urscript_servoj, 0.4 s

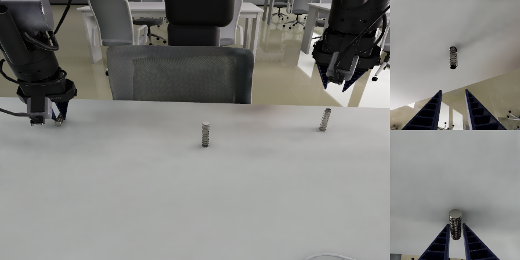R joints -43 -47 38 -64 -59 96 -88, 304 -368 15, -29 -7 -95, 26 -97 0, 21. L joints -69 62 -72 -84 87 91 81, 328 317 117, -27 15 -95, -50 -87 0, 36. Camera 901 3 332, -86 -2 -51, -2 100 0
servoj([-0.7489, -0.8144, 0.6625, -1.1239, -1.0374, 1.6694, -1.5391]) # right
rq_move(204) # right
servoj([-1.2053, 1.0885, -1.2635, -1.4587, 1.5130, 1.5920, 1.4212]) # left
rq_move(167) # left

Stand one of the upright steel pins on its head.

servoj([-0.5511, -1.0069, 0.6241, -1.4923, -1.0852, 1.4796, -1.4119]) # right
rq_move(166) # right
rq_move(165) # left
